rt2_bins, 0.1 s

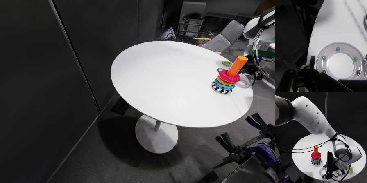R 446 -242 10, -43 51 -74, 77 64 0, 86. Camera 281 530 447, 62 -31 -73, -43 -90 1

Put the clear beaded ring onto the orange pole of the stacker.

0 128 128 141 128 128 128 123
